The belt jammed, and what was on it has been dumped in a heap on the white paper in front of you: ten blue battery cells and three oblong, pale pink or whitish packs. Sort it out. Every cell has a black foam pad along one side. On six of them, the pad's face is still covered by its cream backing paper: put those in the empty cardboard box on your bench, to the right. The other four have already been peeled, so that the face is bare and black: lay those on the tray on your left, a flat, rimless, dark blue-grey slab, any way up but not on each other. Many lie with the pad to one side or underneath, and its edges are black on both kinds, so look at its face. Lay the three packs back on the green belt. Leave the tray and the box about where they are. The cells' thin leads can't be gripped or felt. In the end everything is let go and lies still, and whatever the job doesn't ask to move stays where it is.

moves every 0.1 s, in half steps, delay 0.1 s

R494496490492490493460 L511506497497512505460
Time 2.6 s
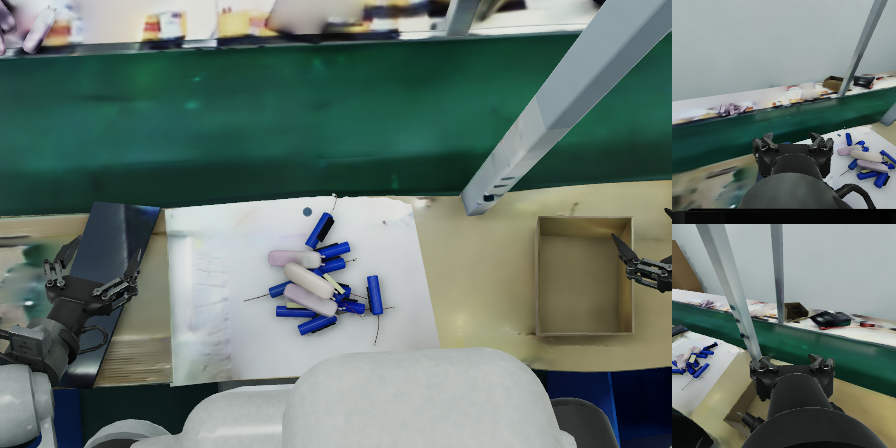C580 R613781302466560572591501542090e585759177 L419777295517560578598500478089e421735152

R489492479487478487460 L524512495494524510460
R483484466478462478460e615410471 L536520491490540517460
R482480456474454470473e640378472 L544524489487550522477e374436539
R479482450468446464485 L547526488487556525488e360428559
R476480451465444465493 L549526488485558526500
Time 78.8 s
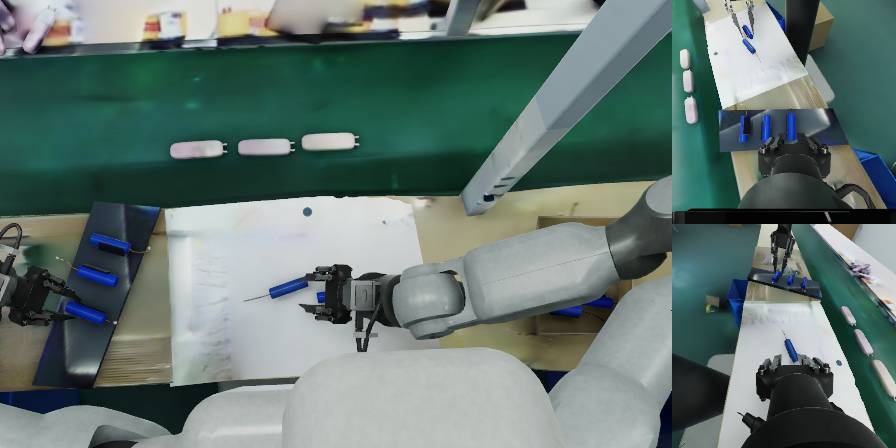C580 R487823281441580510502490599040e610719289 L393822273534593490468502405031e370671248

R499500509 L497500505
R499500509
R500500507
hold
hold
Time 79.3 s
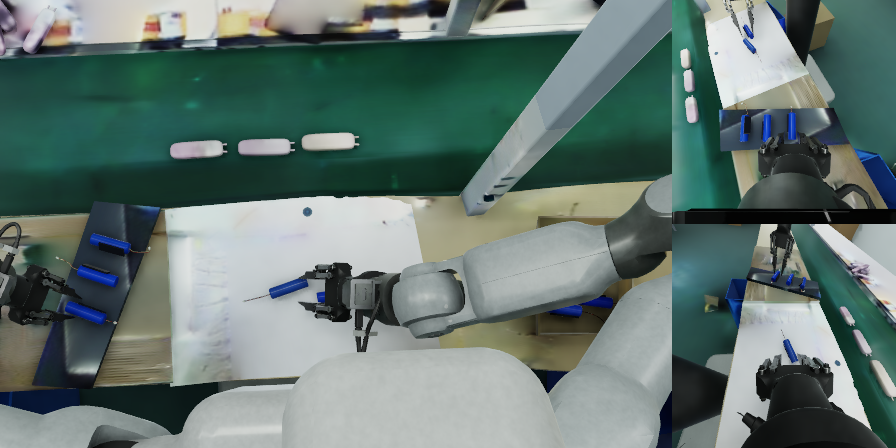C580 R487823282441580510502489599040e610719289 L393822274534593490468502405032e369671248

hold
Re496494507
Re496494507
hold
hold
hold
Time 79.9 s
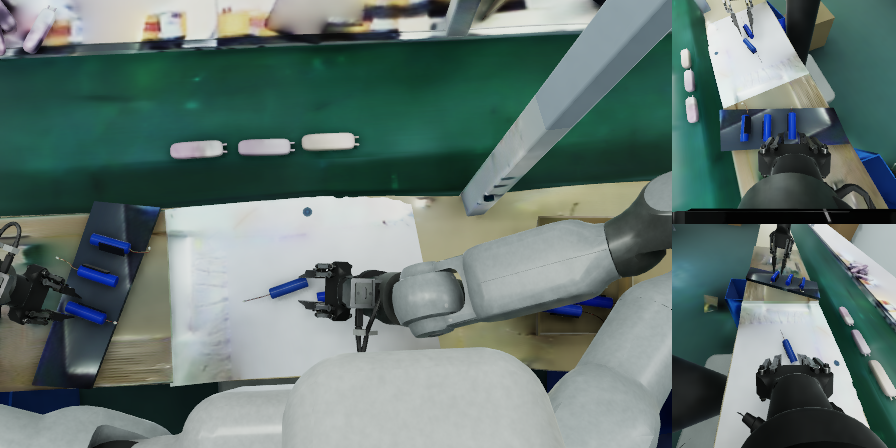C580 R487823283441580511503489599040e609718290 L393822274534593490468502405032e370670248

R492512502 L495476501
R484522504 L492452502
R480526502 L515432509501494498500
R479520499 L539426512499486497500
R481518500e470506519 L580452515498478496500
R481518500e470504519 L609484516499470495500e495498481
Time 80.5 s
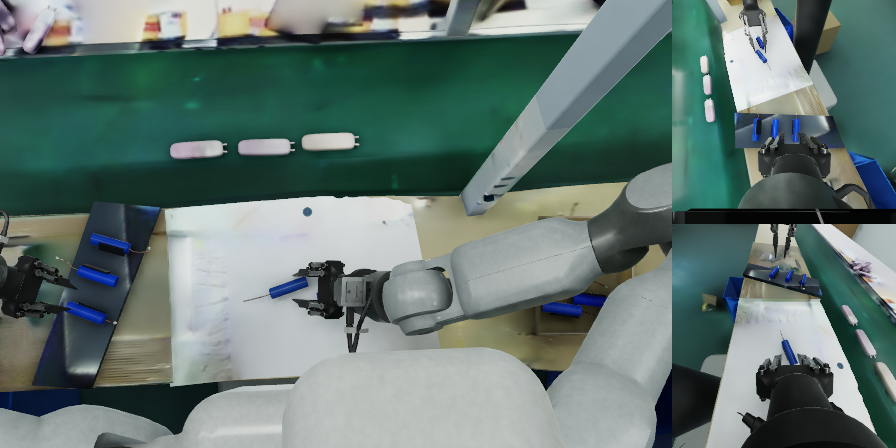C580 R483828284441580511503489599040e605721292 L397809277535593494476503403033e372661246

R490512501501498498460 L631496511498468492500e484522476
R497504501500498500460 L634494517499468490500
R501500498500500500471 L624494518501472491500
R502500501502500501481 L614496512500474493500
R500500500500500500481 L586496507499480495500
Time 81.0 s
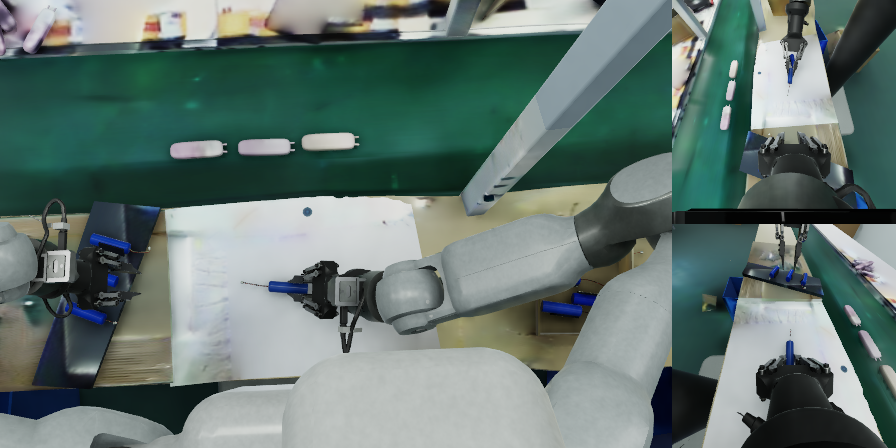C580 R481830284441580510502489599019e602721294 L425808283539592504505503400033e370664243

R501500498500500500481e492490509 L565494504499488495500e489530491
R504480498e499478509 L534498502499494497500e492520490
R505460499 L517498499
R516436496 L504500498
R529424499
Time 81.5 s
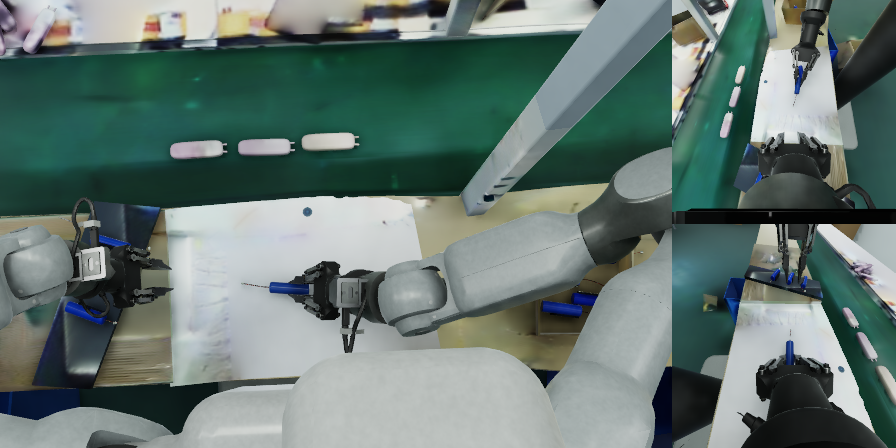C580 R483825283441580510502488599019e603717294 L435807284541591507512502401033e368669243

R539424498
R548434498e550432479
R543454498e539440481
R533464499
R517480499
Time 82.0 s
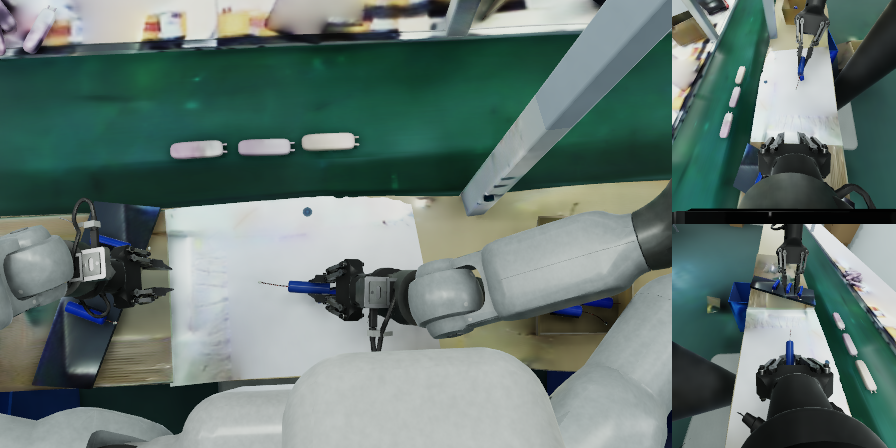C580 R492810282441580510502488599019e613705290 L435807284541591507513502401033e368669243

R506492501
hold
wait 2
R528498500499500497490
R553494501498502496490
R589492507497504493490
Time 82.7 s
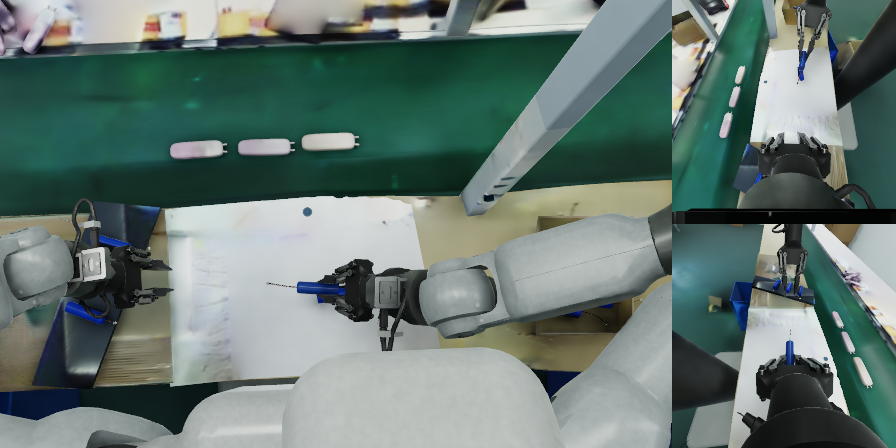C580 R496809281442581510501489599019e618700286 L435807284541591507513502401033e368669243

R610490510496504491490
R626488515497506489490
R631484518499506490490
R632484516499508490490
R630484520498510492490
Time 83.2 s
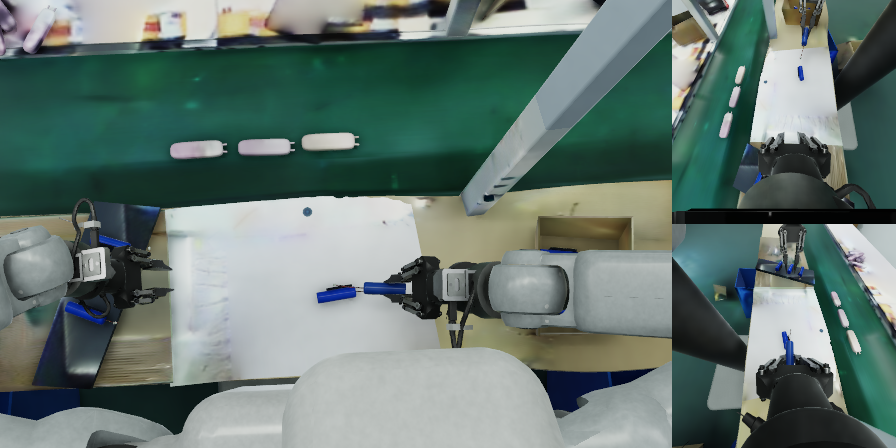C580 R525807281450586506500493600019e635690260 L435807284541591507513502401033e368669243

R628482520498510492490 L527502498500500500512
R630484528498512492490 L551504496500500500512
R627482529500514493490 L588504492499502502509
R628484527501512494490e474564349 L607508492
R631488518498510492490 L628508485499506502500e530542597
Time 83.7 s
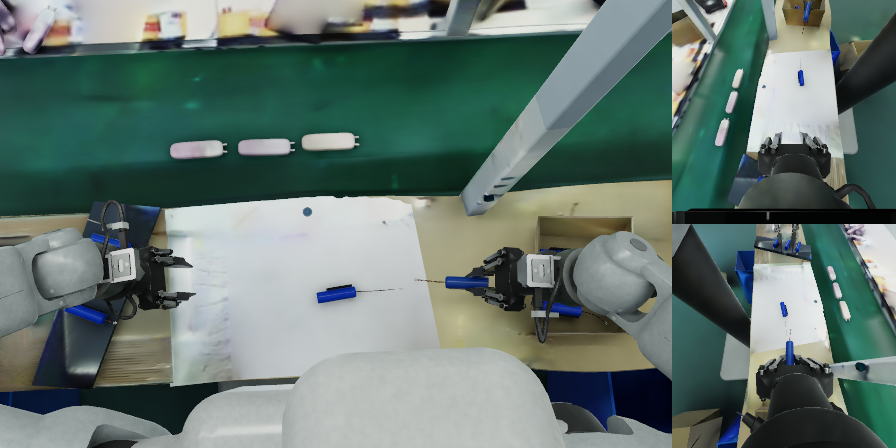C580 R557803282458591504501496600019e642701213 L447809284539592507514502401044e370673250

R634490513497510489490 L629510484499506502500e545546608
R636488511497506489490 L635508485499504502500
R633490507496506491490 L632508486499504502500
R636492511497506489490 L630508485499506502500
R636492511497506489490 L625510486
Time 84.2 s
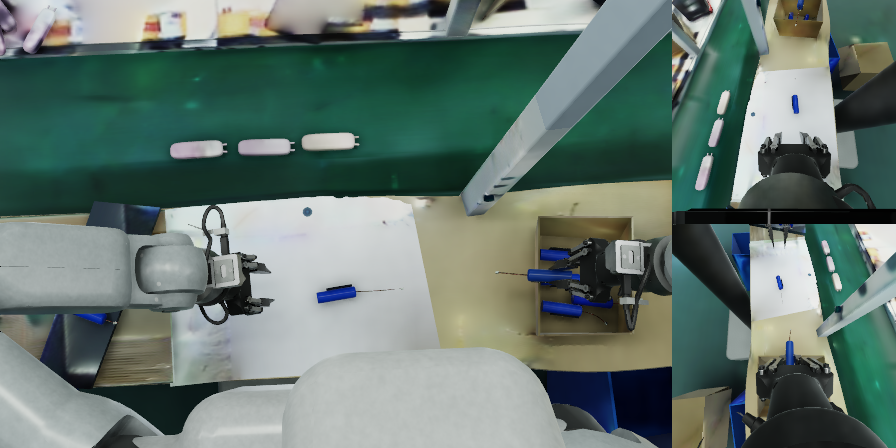C580 R589800284466594502504499600019e638706196 L478811281537593506512501401045e384684277

R616520501496506491490 L600524492502504501500e600538590
R594550491498504492490e505474503 L574538497e597526576
R553578485e512472519 L541546506
R527592486 L523548504
R514578492 L510528506e541500525
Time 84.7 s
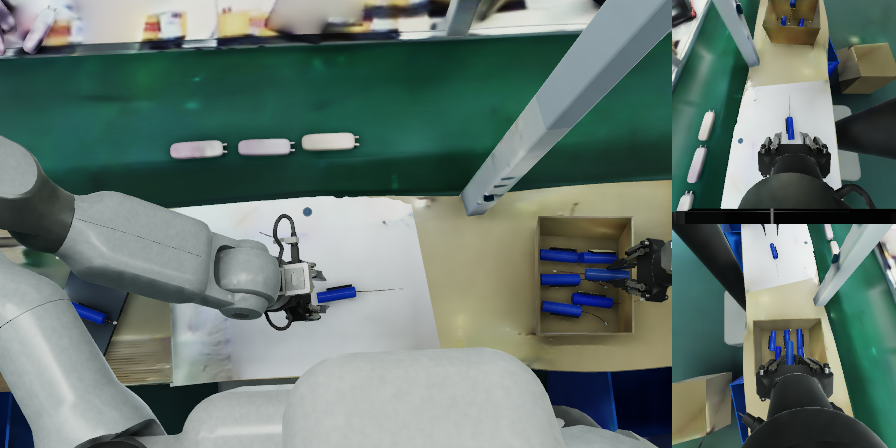C580 R611810285472596503507499600019e638703196 L498819279536593505510502401045e404693295

R517558499 L504508505e538478523
R518540509 L498500508
R517534510 L497502505
R511518509500500500514 L500500504
R504506505500500500513 L500500504e522484511
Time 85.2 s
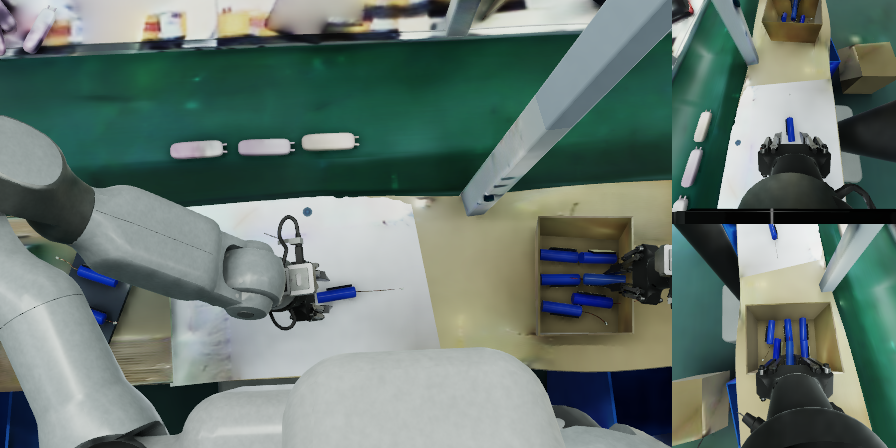C580 R615823285472596501507501600020e641701204 L499821279536593505510501401045e409693299

R500500504500500500511 Le525480513
hold
hold
hold
hold
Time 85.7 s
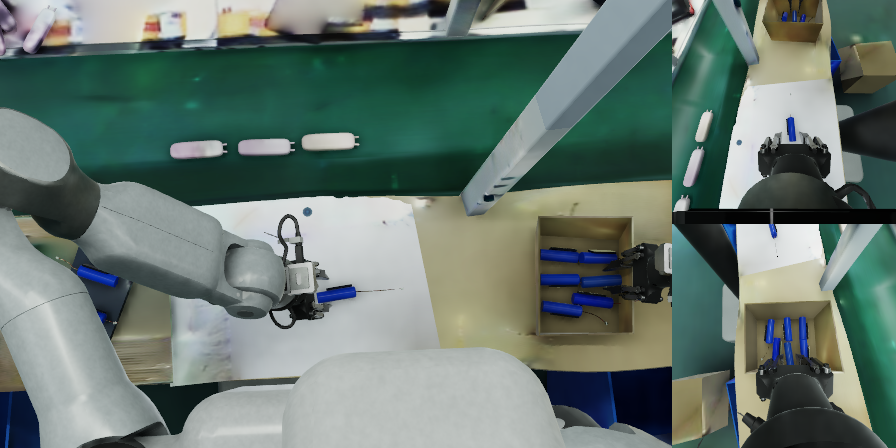C580 R615823285472596501506501600031e641701205 L498821280536593506510502401045e412691300

hold
hold
hold
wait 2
R503480499 L505514499499494502500
R503460499 L510528494499490502500
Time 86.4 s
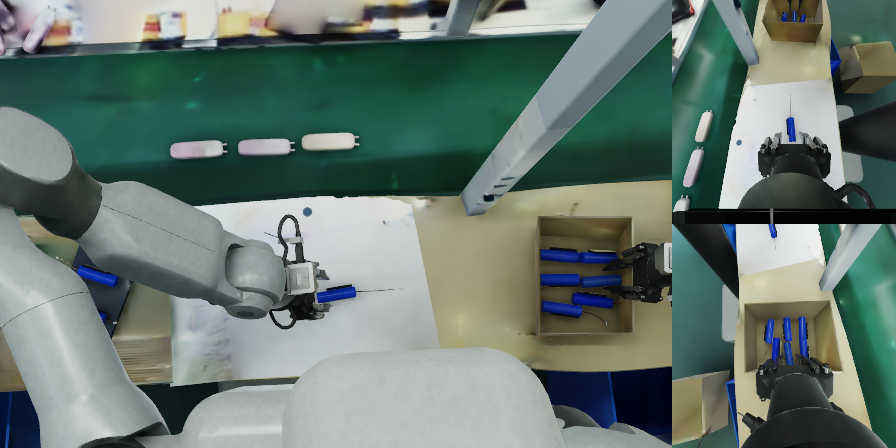C580 R615822285472596501506501600031e641701205 L499822280536593506511502401045e413691300

R503434502502500501540 L511530493497494501500
R505420499502500501540 L508526498
R509416501503502499540 L511522504e526510511
R507420500501502498530 L512522500e528512512
R504438500500500500518 L505514499500500500460
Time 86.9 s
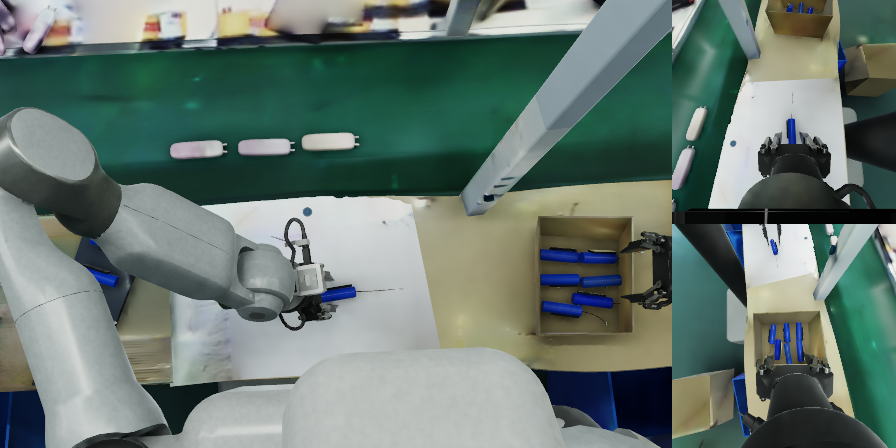C580 R617805285472596500507501600076e639703197 L501828280535593506515501401045e416696302

R503454502502500501509e499478490 L500506500500498500460
R502476497e502470497 L499502497500500500467
R501494494 L499502497500500500479
R499502495 L499502497500500500479
L499500497500500500479e510496503
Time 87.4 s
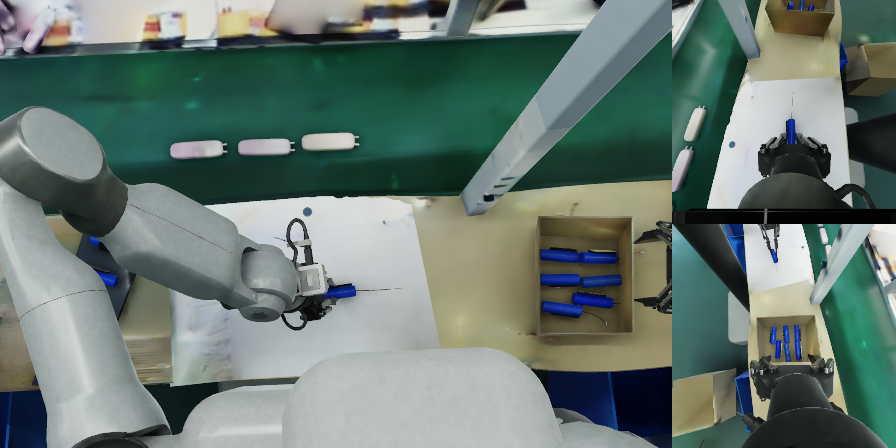C580 R617798285472596501508501600089e638699195 L501829280535593507515502401022e418696302

Re504476505 L498482496e502480501
Re505472508 L495462497
R500500493 L488436497
L480420498
L468424495
